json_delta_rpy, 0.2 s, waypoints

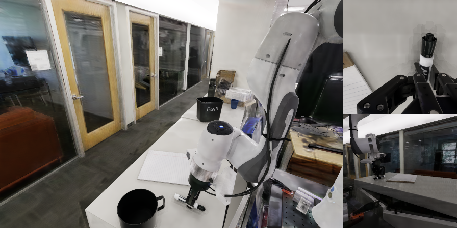R 440 187 15, 17 2 -98, -9 100 0, 16. Camera 275 600 565, 49 -77 -40, -84 -55 3

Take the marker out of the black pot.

{"arm": {"grip": 0.43}}
